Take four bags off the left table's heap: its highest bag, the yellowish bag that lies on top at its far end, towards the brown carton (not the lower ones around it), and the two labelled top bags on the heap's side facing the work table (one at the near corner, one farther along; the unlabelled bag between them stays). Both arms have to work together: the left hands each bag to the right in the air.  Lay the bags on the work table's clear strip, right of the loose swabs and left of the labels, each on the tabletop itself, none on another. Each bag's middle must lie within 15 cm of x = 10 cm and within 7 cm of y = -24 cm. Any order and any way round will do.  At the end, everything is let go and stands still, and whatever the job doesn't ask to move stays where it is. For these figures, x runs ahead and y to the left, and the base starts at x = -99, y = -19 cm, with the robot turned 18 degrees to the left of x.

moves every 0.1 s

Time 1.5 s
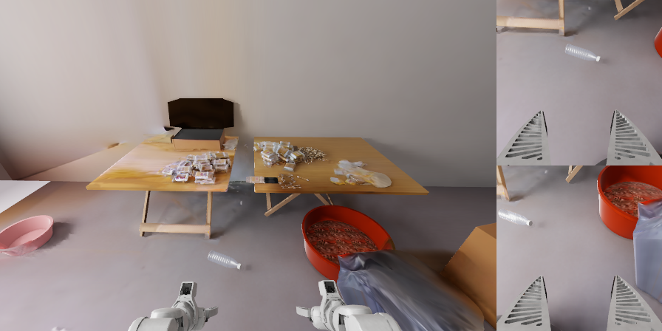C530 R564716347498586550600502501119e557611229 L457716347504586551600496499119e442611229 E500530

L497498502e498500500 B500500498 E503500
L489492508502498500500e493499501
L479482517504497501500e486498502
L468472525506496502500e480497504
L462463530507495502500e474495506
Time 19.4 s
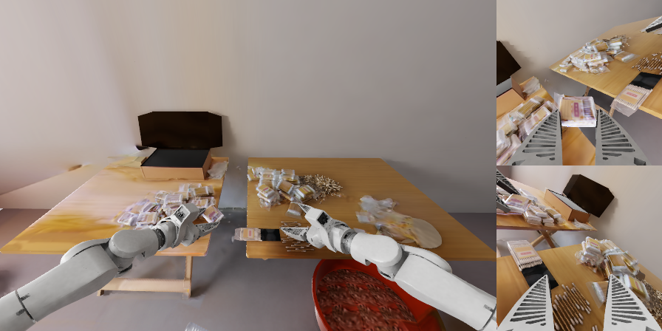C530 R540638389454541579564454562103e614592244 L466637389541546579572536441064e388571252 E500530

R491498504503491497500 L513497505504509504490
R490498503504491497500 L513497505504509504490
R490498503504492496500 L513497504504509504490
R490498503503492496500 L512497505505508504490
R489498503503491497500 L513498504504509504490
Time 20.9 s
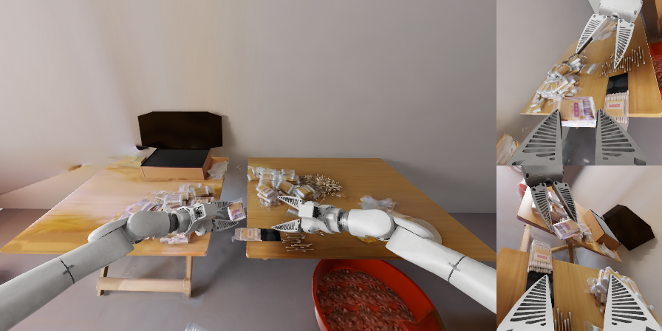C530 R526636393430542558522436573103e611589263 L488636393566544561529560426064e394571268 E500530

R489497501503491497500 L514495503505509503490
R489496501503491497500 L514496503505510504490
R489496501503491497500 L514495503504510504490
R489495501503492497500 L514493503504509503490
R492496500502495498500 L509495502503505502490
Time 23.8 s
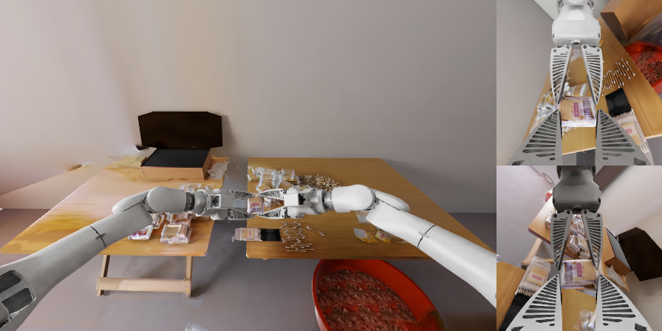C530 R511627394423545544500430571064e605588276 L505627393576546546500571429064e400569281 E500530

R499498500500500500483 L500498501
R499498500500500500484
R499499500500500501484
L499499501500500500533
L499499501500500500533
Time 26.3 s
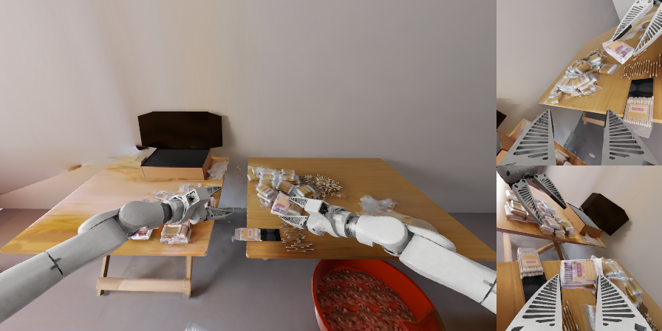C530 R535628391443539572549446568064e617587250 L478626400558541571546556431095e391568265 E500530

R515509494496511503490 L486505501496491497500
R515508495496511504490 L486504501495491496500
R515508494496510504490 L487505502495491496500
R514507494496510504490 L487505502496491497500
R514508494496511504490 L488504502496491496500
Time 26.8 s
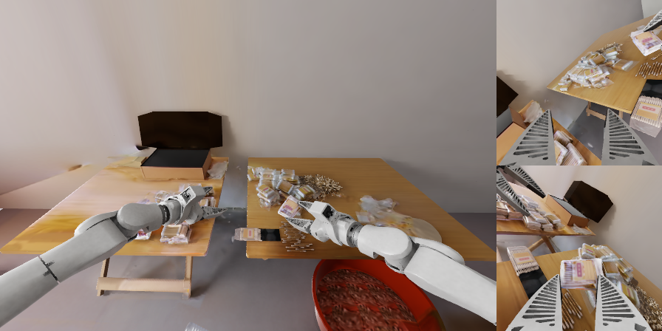C530 R542630389453540579563453561064e618588244 L471626402549542577559549436095e390569262 E500530

R514508494496511504490 L488504502496491496500
R514508494496510505490 L488504502496491496500
R514508494496510505490 L488504502496491496500
R514508494496511504490 L488504502496492496500
R514507494496511504490 L489504502496492496500
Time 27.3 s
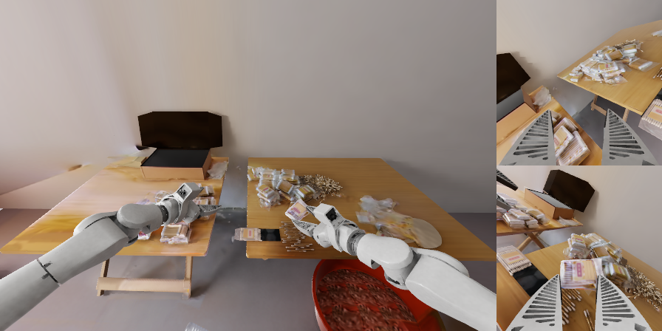C530 R549632387466541585578463550064e614592238 L463626404538543582574539445095e391572260 E500530

R514507494496511504490 L488504503497491496500
R514508494496510504490 L489504503497491496500
R513507494496510504490 L489504502496491496500
R514507494496511504490 L489503503496491496500
R513507494497511504490 L489503503496491496500
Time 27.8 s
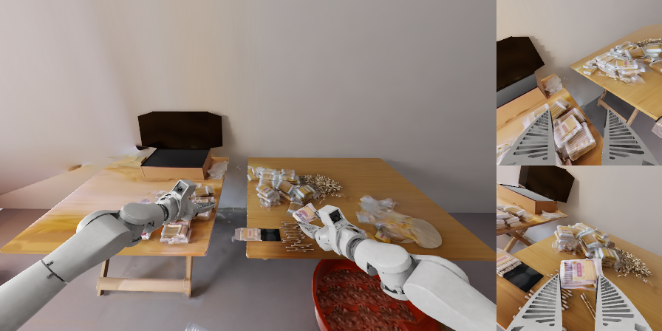C530 R556635385479544587589471536064e609597235 L456627406526546585585531457095e393576260 E500530

R513508494497511504490 L489502503496492496500
R514508494496511505490 L489501504497492495500
R514507494496510505490 L489501505497491495500
R513507494496510504490 L489503504496491496500
R513508494496511504490 L489502504496491496500
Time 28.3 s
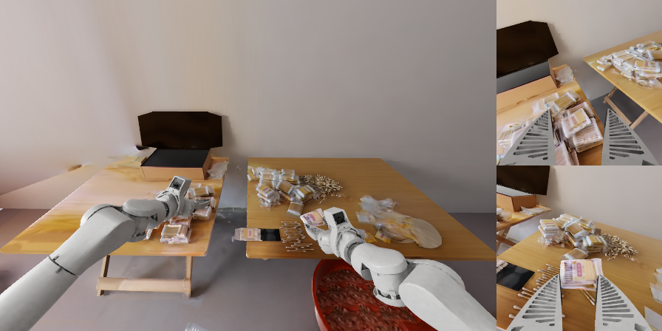C530 R562638382492549587596480520064e600602232 L449627408516549586593523470095e397581261 E500530

R513507494497511505490 L488502505497491496500
R513506495497510505490 L489503505497491496500
R513508494496510504490 L489503505496491495500
R513508494496511504490 L489502505496491495500
R513506495497511505490 L489502505497491496500
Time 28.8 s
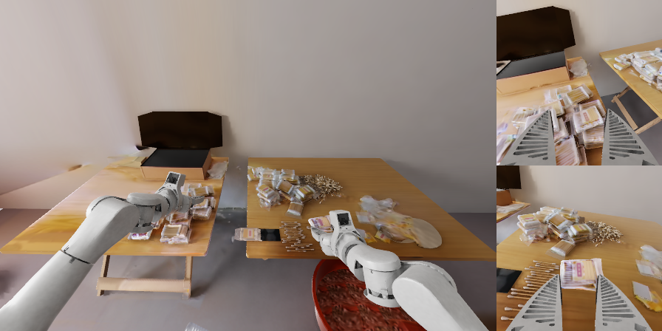C530 R568641379504553584599488503064e589607231 L441628411504553584598515485095e403586264 E500530

R512506495497511505490 L490502504497491496500
R512507495496510504490 L490502504497492495500
R512507495496510504490 L490502504496492495500
R513507496497511504490 L489503504496491495500
R512508495497511505490 L491502505497491495500
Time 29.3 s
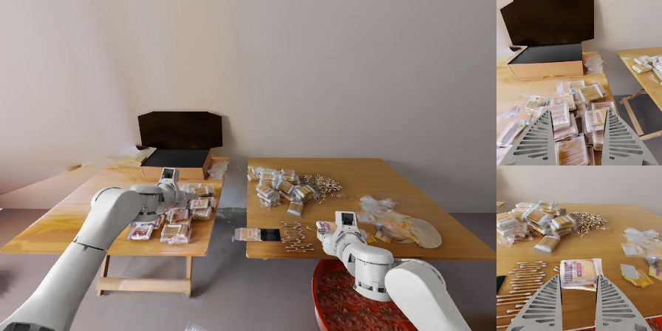C530 R574644377515559580599496484064e578610233 L433629413494558581600507502095e409590268 E500530

R511509495497510505490 L492503505497492496500
R511509496497509504490 L492503504497492496500e507499512
R507506497498505502490 L496502503498495497500e500495508
R506505497498504501490e483501502 L494500504499496498500
R509507497498504501490e482501502 L492501504498495498500
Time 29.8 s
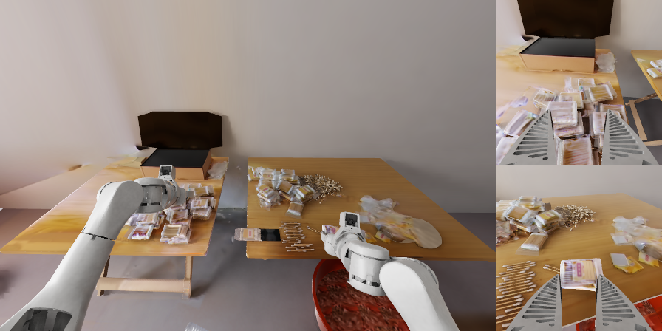C530 R578647375521562575596500473064e569611234 L429630414488562578599503513095e412590272 E500530

R507506497499503502490 L494502504498496497500
R507506497 L496502503499498498500e498496505
R508508496 L495502502499498499500e495494503
R510508496499502500490e495500497 L493501502499497499500
R510506497e493500498 L494501503
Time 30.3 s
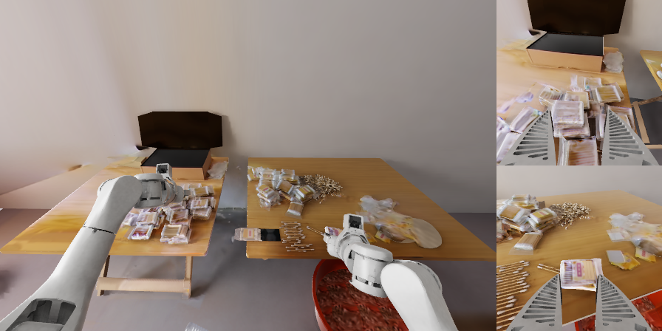C530 R581649375522563575596501471064e566611234 L425631415485564576598501518095e413589274 E500530

R505507496 L496501503
R506508496 L496501502
R507507497 L495501502
R508505498 L495501502
R507505498 L495501502
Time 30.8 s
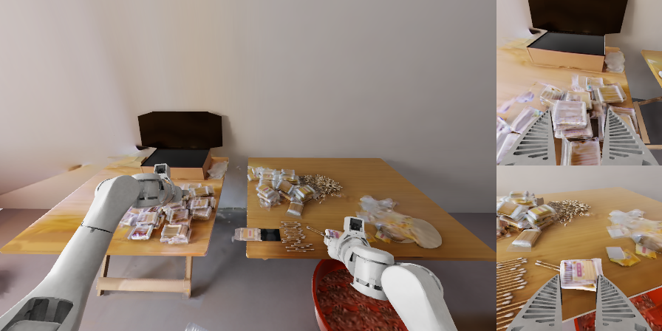C530 R581651374521564574596501471064e566611233 L424632415486564575598500518095e412588274 E500530

R507505498 L495500502e493494500
R507504498 L495500501500499500500e493494500
R506503498 L496501501
R506503498 L498501501
R506504498 L499501501
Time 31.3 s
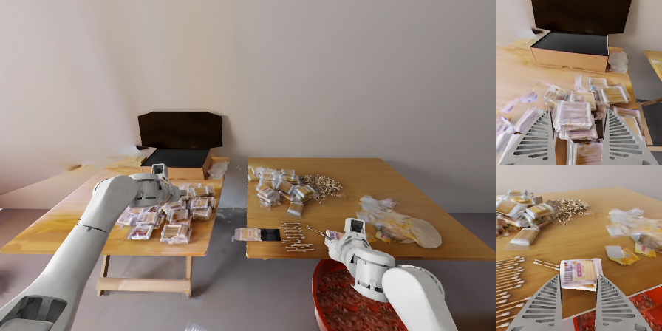C530 R582652374521564574596501471064e567611232 L421632416485564575598501520095e410586274 E500530

R506504498 L500501501
R506504499e496500498 L499502501
R506504499e496500499 L499502501
R504505497 L498502501
R505506497 L498502501
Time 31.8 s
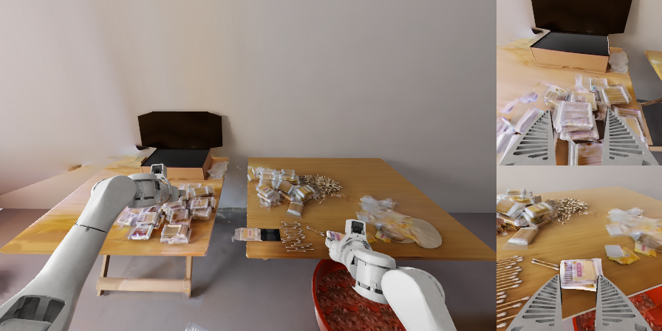C530 R583654374521563574596501471064e566611231 L420632416485564575598500519095e409586274 E500530

R505505498 L498502501e494495499
R505504499 L498502501e494495499
R505504498 L496501501
R504503498
R504502499
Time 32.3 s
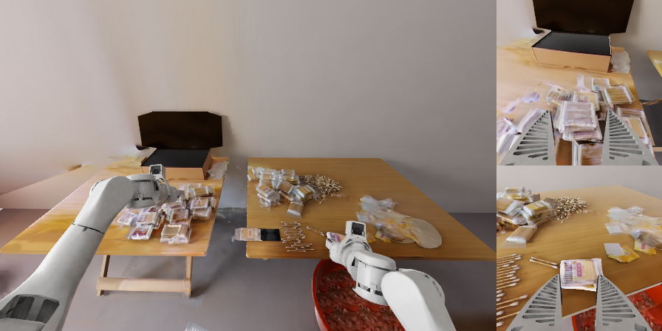C530 R583655373521564574596501471064e567611231 L419632416485564575598501520095e407585274 E500530

R504501499 L502501501
R504501499 L502501501
R504501499
R503501499
R502501499
hold
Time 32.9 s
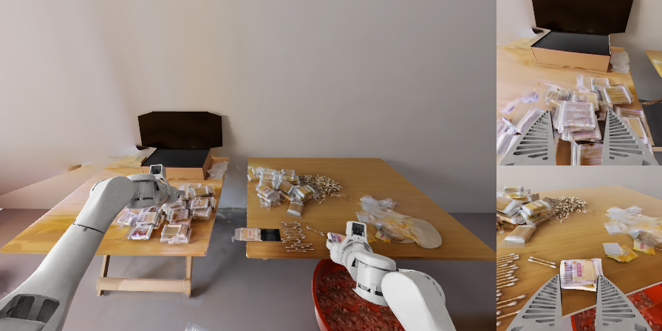C530 R584655373522564574596501471064e567611231 L419633416485564575598500519095e407585274 E500530

hold
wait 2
R501501500500500500523 L500506501500500500489
R501501500500500500523 L500511503500500500489
R500501500500500500517 L497512503500500500495
R499497500 L496512503
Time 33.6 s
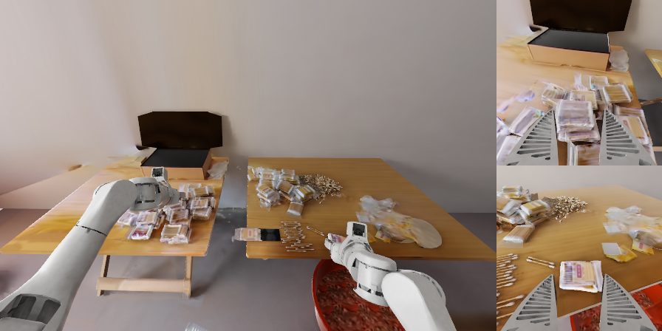C530 R584655373522564574596501470085e567611231 L420636417486564575598499519084e407584274 E500530

R499493500 L495512503
R498491500 L496511502
R495490502 L497510502
R494490503 L497507502
R493491503 L497504501
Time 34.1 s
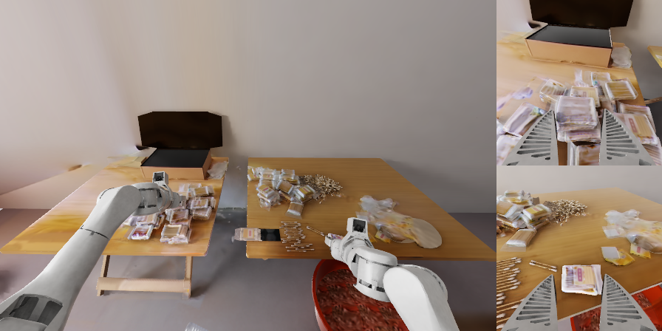C530 R584651373523563574595500470085e565611232 L419641418486564575598499519084e408584275 E500530

R491490505 L498501501500499501465
R488489506500498500500 L498501501500499501464
R489493505 L501501501500500500480
R490495504501497500500 L500498500500500500480
R489495504501496499500 L500495500500500500480
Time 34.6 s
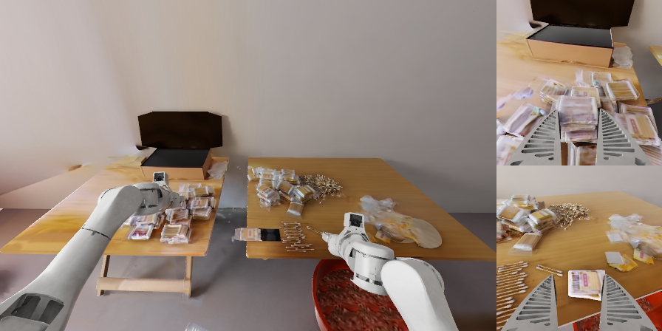C530 R581647375522563575596500472085e565611235 L419641419486564575598499519069e408584275 E500530

R488494505501495498500 L504491499
R489494506502494498500 L507488499
R490493506503492497500 L511489498
R491494505503492496500 L512490498
R491497504502492496500 L513493497501501501490
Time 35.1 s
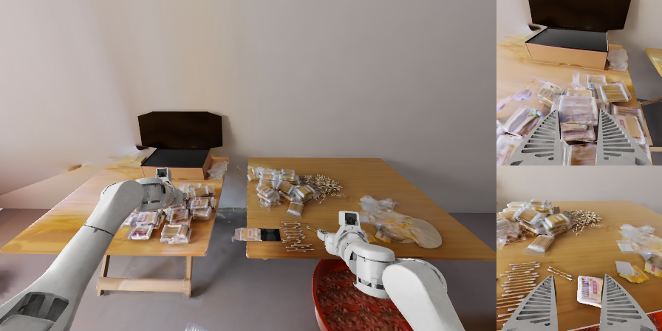C530 R576645378516559579599496484085e572610233 L423636418486564575598500519069e409585275 E500530

R490497505502491497500 L513494497501502501490
R491496505502491497500 L514497496501504502490
R491497504502492496500 L515498496501505502490
R490497504503492496500 L512498496502506503490
R490498505503491496500e525494497 L511498496503508504490
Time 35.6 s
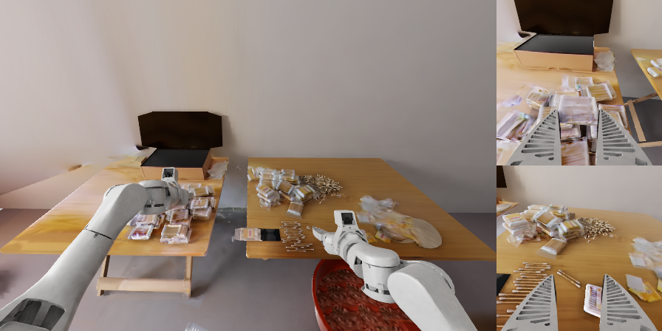C530 R572642380507554584600490498085e582609232 L432634417491561578599502510069e408586273 E500530

R491499504502492496500 L511499496503508505490
R491499504502492496500 L510499496503507505490
R490499505502491497500 L511499496503508504490
R490499504502491497500 L511499496503508504490
R491499504502492496500 L510499496503508504490
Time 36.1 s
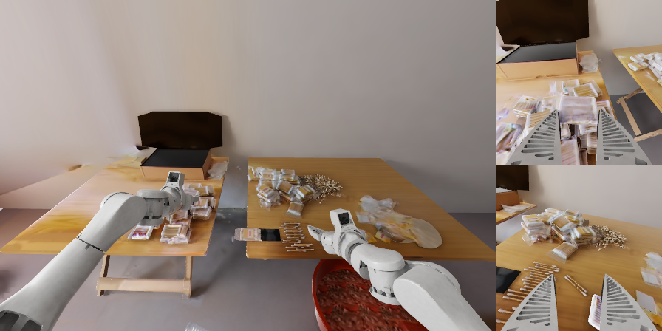C530 R568641383498551586598484512085e592606231 L439633415499557582600508495069e403583270 E500530

R490500504502492496500 L511499496503508504490
R490499505503492497500 L511499496503508505490
R491497506503492497500 L512499496503508505490
R491499504502491496500 L511499497503508504490
R490499505502491496500 L511500497503508504490
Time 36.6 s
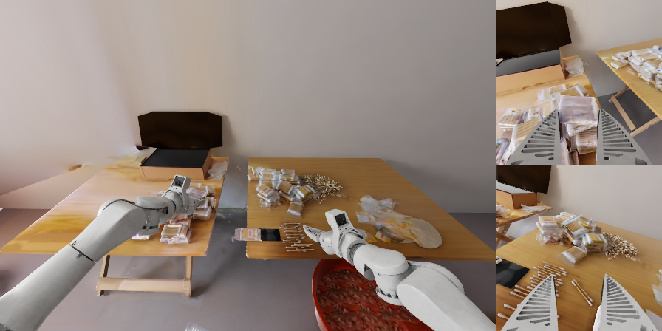C530 R563641385488547587594478525085e600602232 L446633413508553585597515481069e399580267 E500530

R491498506503492496500 L511500497503508504490
R491497506503492497500 L512499496503508504490
R490498506502492497500 L512499497503508504490
R490497506502492496500 L513500497503508504490
R491497506503491496500 L512499497504508504490
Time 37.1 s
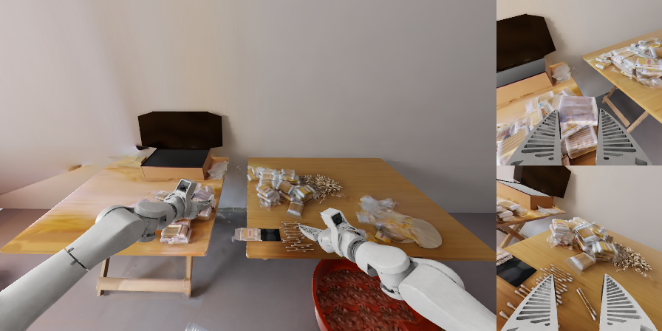C530 R558640387478545587588471538085e606599235 L453633412518549585592523468069e396577266 E500530

R491497506503491497500 L512499497504508504490
R491498506503492497519 L512500496503509504490
R491497506503492496519 L513500497503509504490
R491497506503492496510 L511499498503508505490
R491497506503492497500 L511499499503507504490
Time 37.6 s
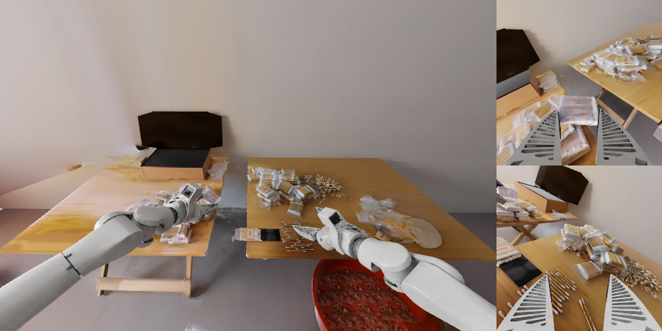C530 R554639390468542585579463548103e610596238 L461634409528547584584530455069e394574266 E500530

R490498506502492497500 L511498499504508504490
R491497507502492497500 L512499498504508504490
R491496507503492497500 L512498499504508504490
R491497506503492496500 L512498499503508504490
R491497506503492496500 L512498499503508504490
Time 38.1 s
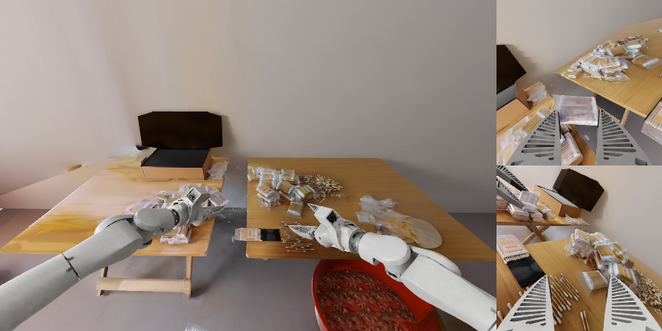C530 R549639392458541581569457558103e612593242 L468634408538544581574538445069e394572268 E500530

R491496507503492497500 L512498499504508504490
R491496507503492497500 L512499499504508504490
R491496507503492497500 L512499499503508504490
R491496506503492497500 L512498499503508504490
R491496506503491496500 L512497499504508504490
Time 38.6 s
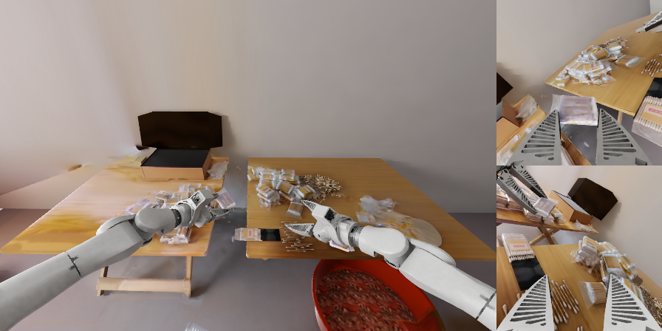C530 R545638394449540576558450565103e613592248 L476634406547543577562546436069e394570270 E500530

R491496507503491496500 L513498499504509503490
R492495508503492497500 L513499499504508503490
R491496507503492497500 L513498499504508504490
R490496506503492497500 L515498498503509504490
R490495506503492497500 L514497500503508504490
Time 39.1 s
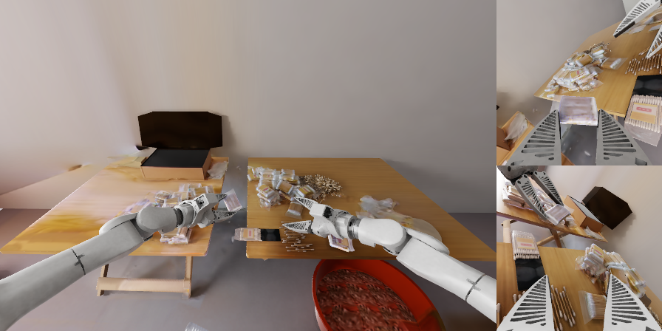C530 R540638397441540570544444570103e612591255 L483635404556543571548553430069e395570273 E500530

R490495506503492497500 L514497500504508503490
R490495507503492497500 L515498499504508503490
R489495507503492497500 L514498499504508503490
R489494506503492497500 L515498499504509504490
R490494506503492497500 L515498499503509504490
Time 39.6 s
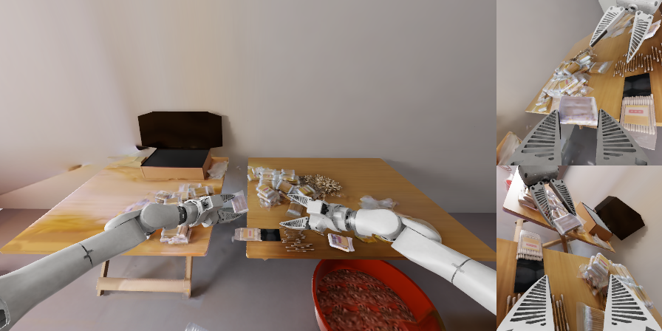C530 R536637399434541562530438573103e610591262 L490635403564543564534559427069e397569277 E500530

R490495506503492497500 L515496499503508503490
R489495506503492497500 L515496500504508503490
R489494505503492497500 L515498499504508504490
R489493505503492497500 L515496500504508504490
R489494505503492497500 L515496499503509503490
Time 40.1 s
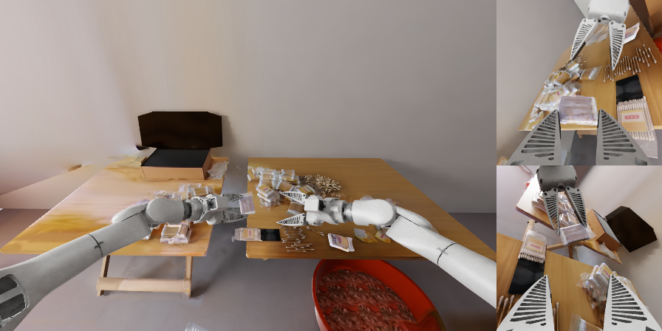C530 R531636400428543554516434573103e606590271 L497635401570544556519565426069e400569282 E500530

R489493505503492497500 L515494500503509503490
R490492504503492498500 L515493501504508503490
R493493503502495499500 L510494501503505502490
R491493502502496498500 L509494501502505502490
R488493500501494498500 L511493501503506503490
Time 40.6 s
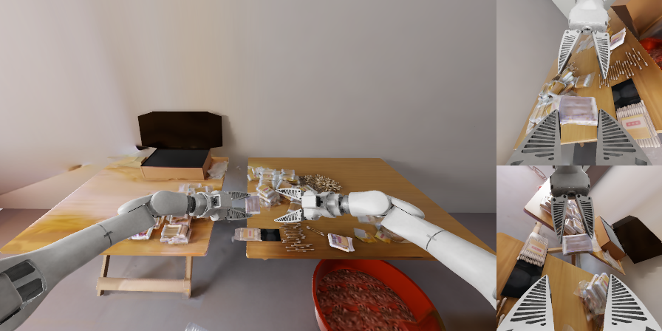C530 R527634401424544548505431572103e603588277 L503633401574545549507568427069e403567287 E500530

R486490500501495499500 L513490502503505502490
R486488502 L514490501502504501490
R486491500501498499500 L514491501501503501490
R487493500 L514491501501503501490
R487493501500499499500 L513492501501502502490
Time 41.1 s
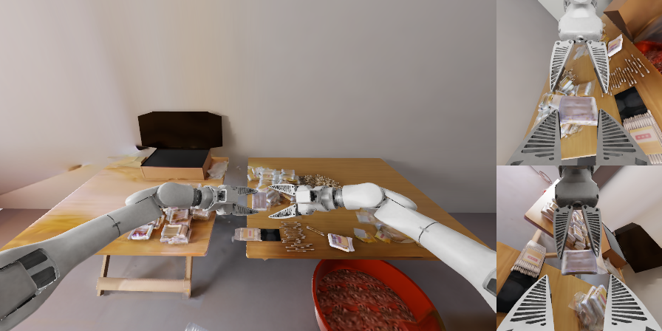C530 R521629401423544545501430571103e602587280 L509628401577545546501570429069e405566290 E500530

R489495500 L510494501
R491495500 L509495501
R495498500 L505498500
L503499500
hold
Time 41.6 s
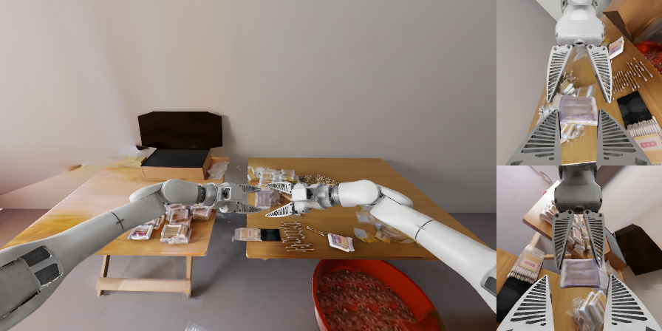C530 R518627401423545545501430571103e601587280 L512627401577546545500570429069e406566291 E500530

hold
hold
hold
hold
hold
hold
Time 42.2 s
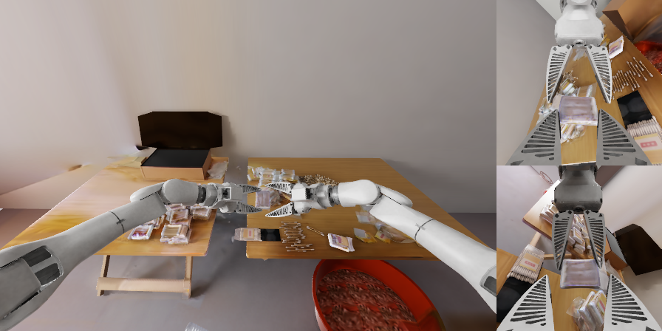C530 R518627401423545545501430571103e601587280 L512627401576546545500570429069e406566291 E500530

R499499501500500500460
R499498502500500500460
R499499501500500500464
R499499500500500500480
R500500500500500500480
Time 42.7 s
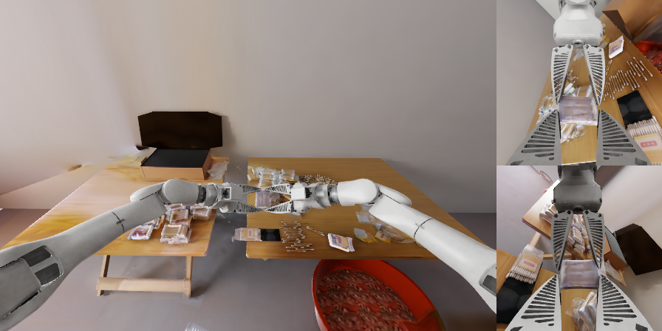C530 R518627402423545545500430571068e601587281 L512627401576546545500570429069e406566291 E500530

R500500500500500500480
L499500500500500500528
L499500500500500500528
R503500500 L496500500500500500521
R506500500 L493500500500500500505
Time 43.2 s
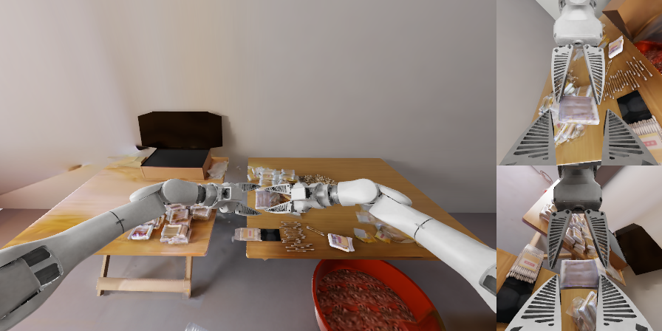C530 R518627401423545545500430571068e602587281 L511627401576546545500571429094e406566291 E500530

R510499500 L489500501
R513498500500501501490 L486501501500499499500
R515498500 L485501501499498498500
R516500499499505503490 L485502501498495498500
R516500500498508504490 L485501502497493497500
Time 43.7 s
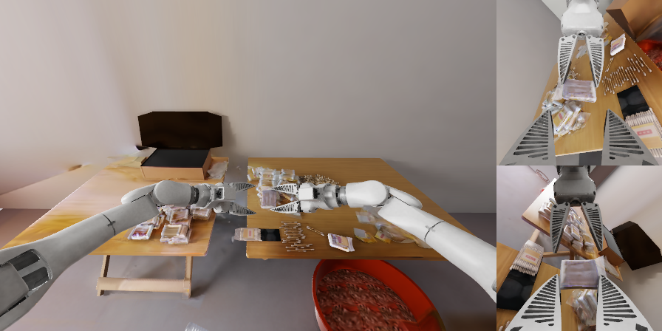C530 R524626402424544548505430571068e604587278 L506626402575545548504570429095e403565288 E500530

R517505498496509504490 L486503501496492497500
R517505498496510504490 L486504501496491497500
R517505498496512505490 L486504501496490496500
R516506497496512505490 L485505500495490496500
R516508496495512505490 L485505500495490496500
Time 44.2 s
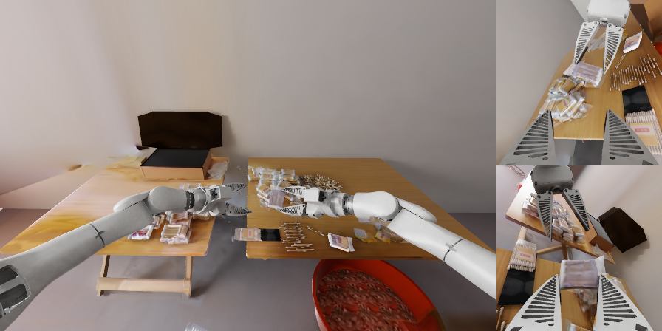C530 R531627401430541558522435573068e609588268 L500626403571543556519565426095e399567283 E500530

R516507496495512505490 L485504501496490496500
R516507496495512504490 L486506501495490496500
R516507496496512504490 L486506501495490496500
R516507496496512505490 L486505501495489496500
R516508495495511505490 L486505501495490496500
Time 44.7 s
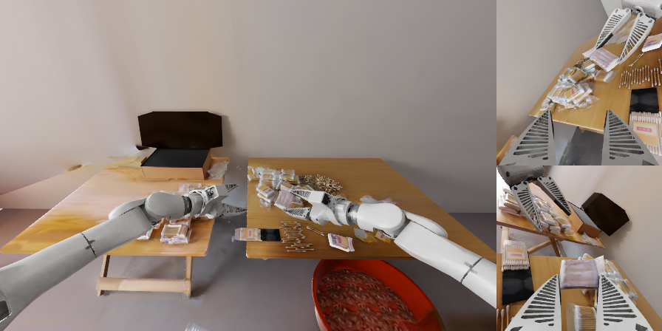C530 R539628401441539570544443569068e613590258 L493627404562542566539557428095e396568277 E500530

R516508495495511505490 L487506501495490496500
R516507496496512505490 L486505502496490496500
R515508495496512505490 L487506500496490496500
R514509495495512505490 L487506501495490496500
R514509495495512505490 L487507501495490496500
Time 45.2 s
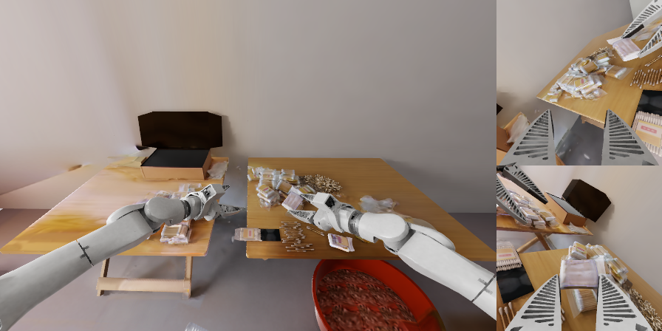C530 R547630400453540579563452561068e613592251 L486628406552543574555549433095e396570273 E500530

R514507496496511505490 L488505501495490496500
R514507495496511505490 L489506500495490495500
R515508495495512505490 L489505501496490495500
R514508495495512505490 L489507501495490496500
R514508496496512505490 L489506501495490496500
